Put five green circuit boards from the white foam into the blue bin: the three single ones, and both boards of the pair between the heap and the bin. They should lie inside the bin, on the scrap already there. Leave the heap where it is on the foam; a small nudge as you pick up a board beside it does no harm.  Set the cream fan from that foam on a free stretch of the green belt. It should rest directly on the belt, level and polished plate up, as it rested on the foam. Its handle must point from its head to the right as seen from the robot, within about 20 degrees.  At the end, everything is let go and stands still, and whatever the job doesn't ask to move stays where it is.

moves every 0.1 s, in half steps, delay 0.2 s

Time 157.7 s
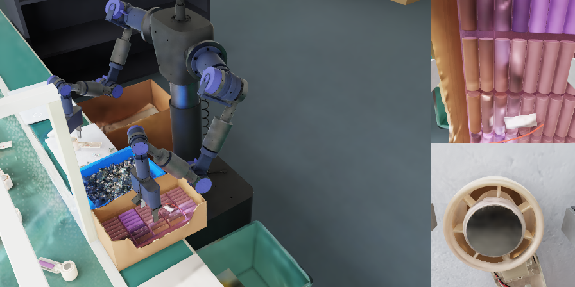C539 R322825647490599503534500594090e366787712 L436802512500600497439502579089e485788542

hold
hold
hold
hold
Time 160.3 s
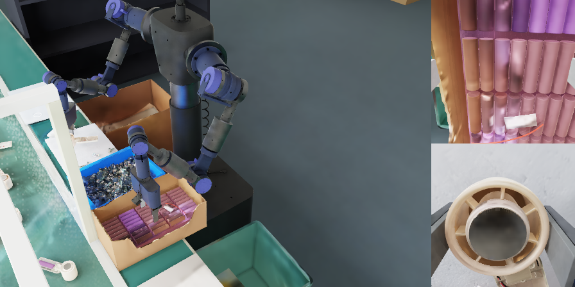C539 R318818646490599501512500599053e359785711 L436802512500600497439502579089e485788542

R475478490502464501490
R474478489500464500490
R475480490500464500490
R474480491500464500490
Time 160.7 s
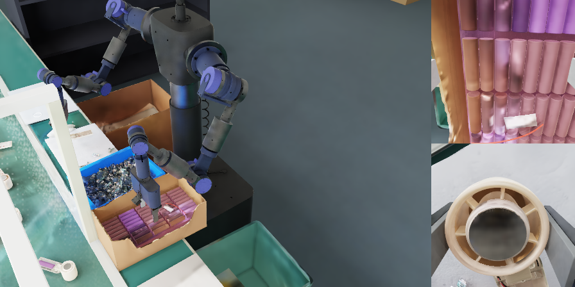C539 R313814643489599498483500599053e351782711 L436802512500600497439502579089e485788542

R474480491500464500490
R474480489500464500490
R474480489500464500490
R473480490500464500490
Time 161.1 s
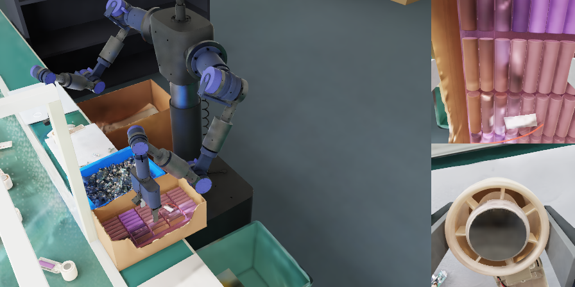C539 R308809641490599496456500590053e343779711 L436802512500600497439502579089e485788542

R475480490500464500490
R475480490500464500490
R474482489500464500490
R474480489500464500490
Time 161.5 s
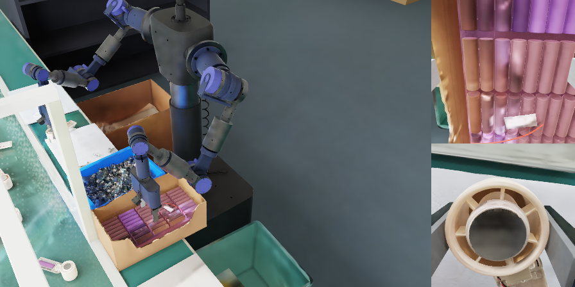C539 R303805639492599493432499573053e336774711 L436802512500600497439502579089e485788542

R473480490500464500490
R473482490500464500490
R474482489500464500490
R474482489500464500490
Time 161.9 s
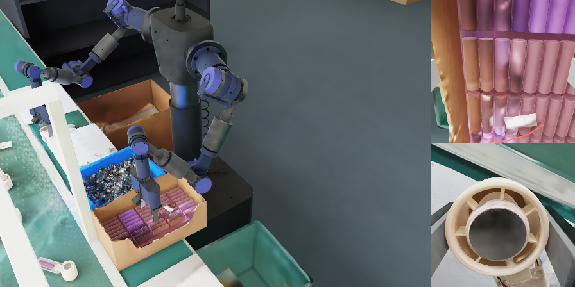C539 R297801637495600492414500551053e329769711 L436802512500600497439502579089e485788542

R477484491500464500490
R480486493500464500490
R488492496500480500490
R496498499
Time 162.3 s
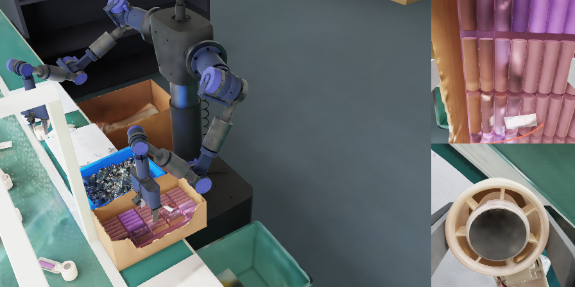C539 R292798634497600491403500524053e324764710 L436802512500600497439502579089e485788542

hold
hold
R496504495500496500490e500500500
R484522484498488499490e498496496
R471542475498478499490e495490494
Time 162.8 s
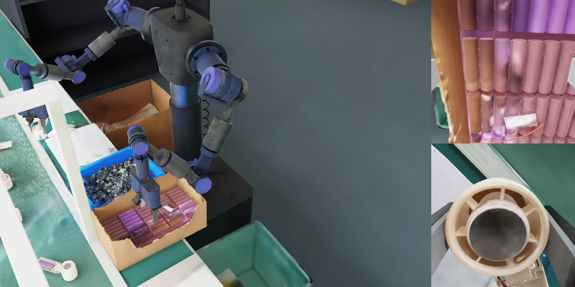C539 R291798634498600491402499518053e322763710 L436802512500600497439502579089e485788542

R459560471501472498490e493484490
R451572472501468498490e492480487
R449578476498466499490e492482487
R450578484499468502490e491482489
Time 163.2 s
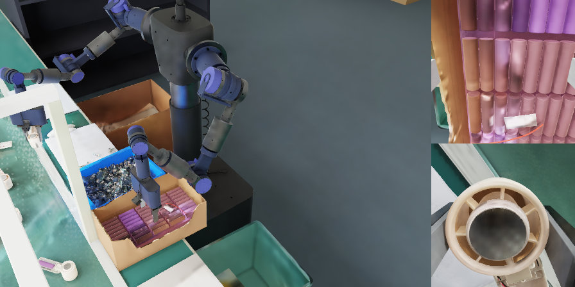C539 R284808629500600490400500500053e321760709 L436802512500600497439502579089e485788542

R456570493499474502490e493482490
R466554500500480500490e494486491
R482532502500488500490e497490493
R493510500e500496497
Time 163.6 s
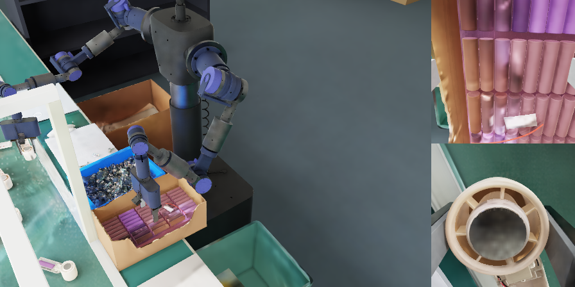C539 R274824627502599490403500477053e319757707 L436802512500600497439502579089e485788542

hold
hold
hold
hold
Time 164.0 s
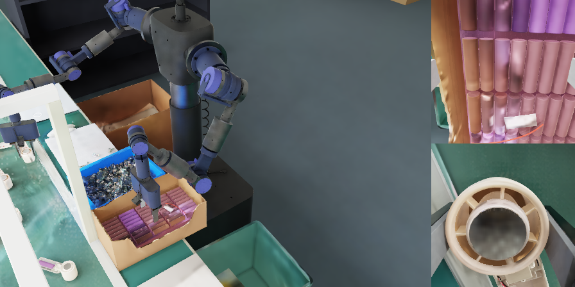C539 R272827627503599490404500474053e319756706 L436802512500600497439502579089e485788542

R500508500
R500516500
R502520501
R500518500
R500516500
R500514500
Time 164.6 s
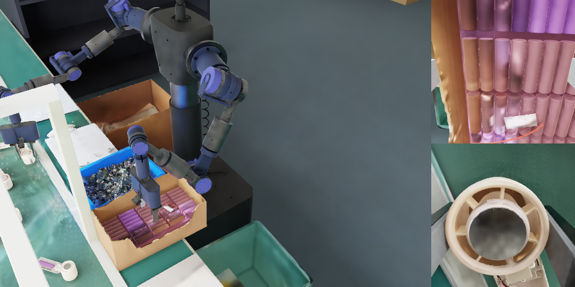C539 R272829626503599489404500474053e319756706 L436802512500600497439502579089e485788542

R500514500
R500512500
R500510500e511504491
R500500500
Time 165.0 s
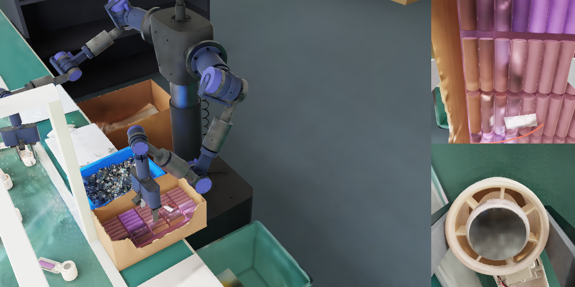C539 R272832626503599489404500474053e320757705 L436802512500600497439502579089e485788542

R500500500
R500504503
hold
hold
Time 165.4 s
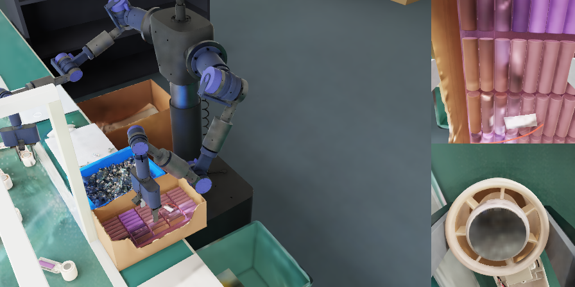C539 R271832625503599489404499473053e321757704 L436802512500600497439502579089e485788542

R500504500500500500524
R500502500500500500524
R500502503500500500510
hold
hold
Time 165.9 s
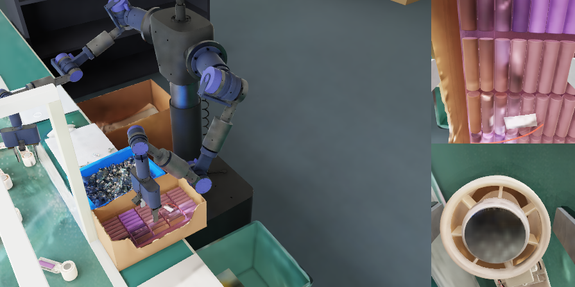C539 R272833626503599489404500473077e321757705 L436802512500600497439502579089e485788542

hold
R500484500
R501468498
R498452499
R498442499
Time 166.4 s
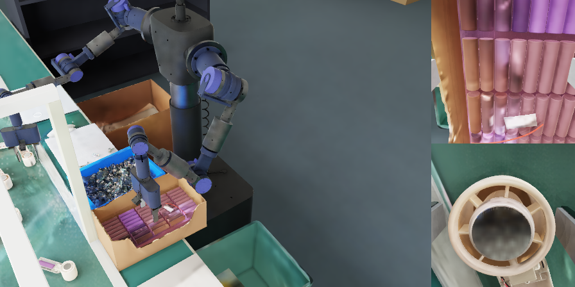C539 R272832626503599490404500473077e321757705 L436802512500600497439502579089e485788542

R500456500502510501492
R502474501503522502492
R513472502503524502485
R525464503504524501486
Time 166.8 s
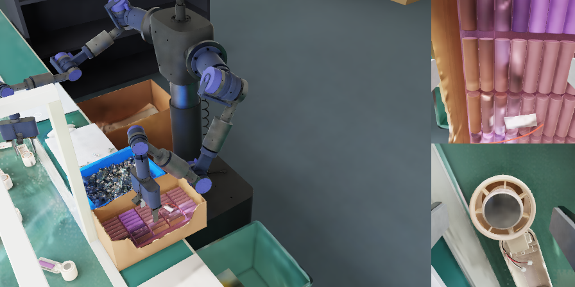C539 R272822626502600490402500479071e320756704 L436802512500600497439502579089e485788542

R535464503504524501495e524516490
R539468503503524502500e531522490
R526484501502512501500
R507498500
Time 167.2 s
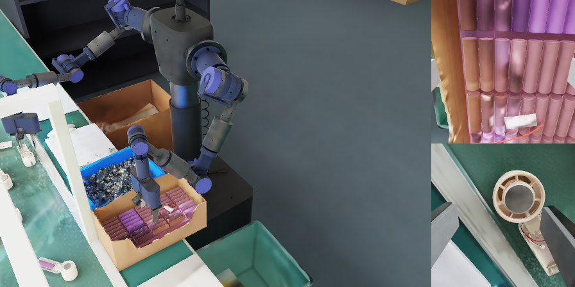C539 R277814627499600493400499498058e323757703 L436802512500600497439502579089e485788542

hold
hold
R514506500e509510501
R554522499503504502500e532532503
R608540500508508503500e560556506
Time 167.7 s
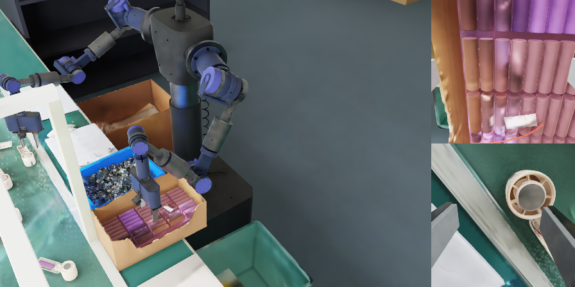C539 R280813627498600494400498501058e327760703 L436802512500600497439502579089e485788542

R656550505508508503500e586574510
R687548510505510503500e608582518
R703538519502512501500e617580525
R701524528500512500500e620568528
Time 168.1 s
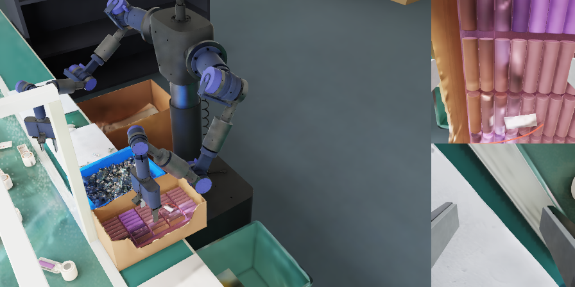C539 R306821627496600498400496508058e340772704 L436802512500600497439502579089e485788542

R680510530497512498500e610554529
R642500527496510495500e587538525
R587498520498508496500e554522517
R533500506e521508505
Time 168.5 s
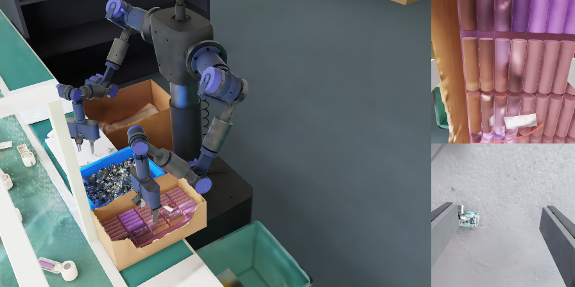C539 R345825632496600498402496518058e362785710 L436802512500600497439502579089e485788542

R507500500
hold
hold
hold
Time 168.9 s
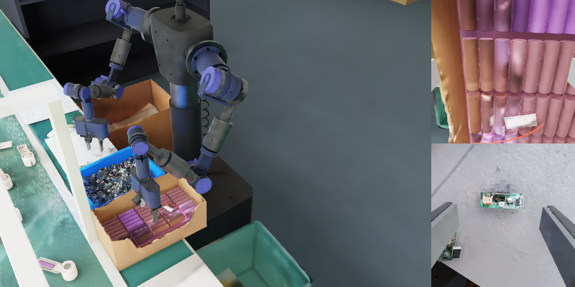C539 R353825634497600497402498521058e368787711 L436802512500600497439502579089e485788542

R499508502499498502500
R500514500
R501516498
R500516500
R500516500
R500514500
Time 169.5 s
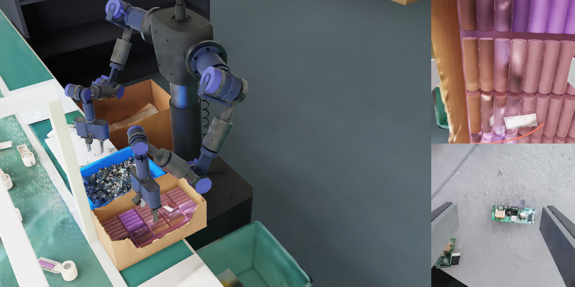C539 R353827634496600496402497520058e369788713 L436802512500600497439502579089e485788542

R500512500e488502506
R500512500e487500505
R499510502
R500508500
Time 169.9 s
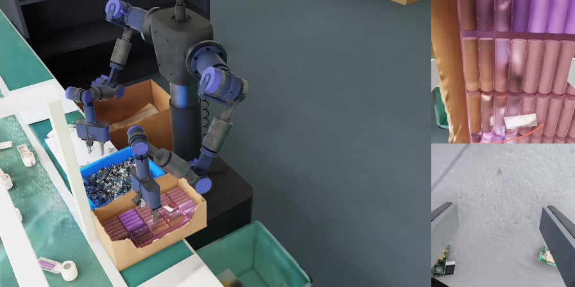C539 R353830634496600497402497520058e368789714 L436802512500600497439502579089e485788542

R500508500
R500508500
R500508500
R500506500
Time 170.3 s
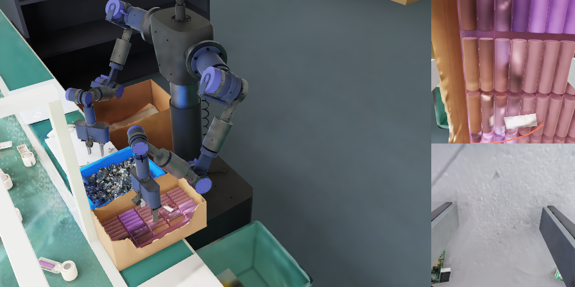C539 R353831634496600496402497520058e367789715 L436802512500600497439502579089e485788542

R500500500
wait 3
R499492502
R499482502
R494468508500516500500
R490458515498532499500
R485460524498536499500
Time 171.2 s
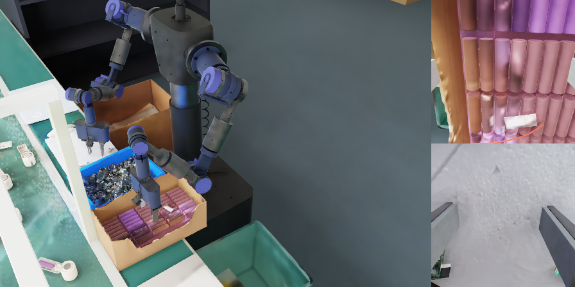C539 R352830635496600497403497522057e367789715 L436802512500600497439502579089e485788542

R481466531498538499500
R489482519498520499500
R499496504e492500501
hold
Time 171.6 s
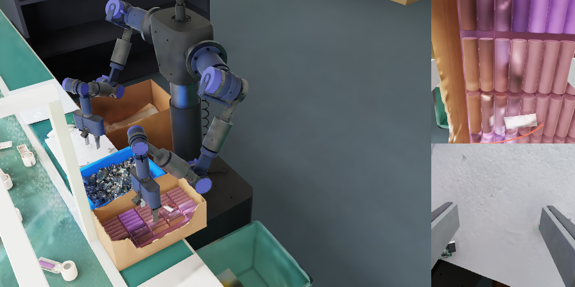C539 R349822640496600497411498546057e368789714 L436802512500600497439502579089e485788542

hold
R481508526501514498500e500508517
R448522576500542497500e504524557
R444526590498546499500e503528568
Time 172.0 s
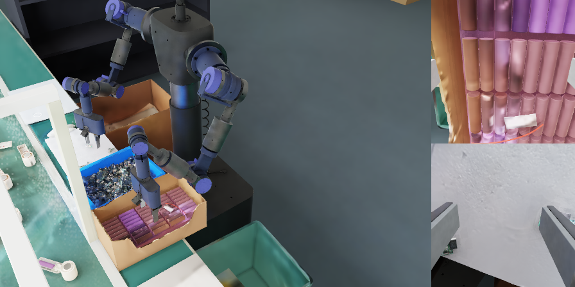C539 R348822641496600496412498548057e368789716 L436802512500600497439502579089e485788542

R472516549500522500500e502514538
R495504511
hold
hold
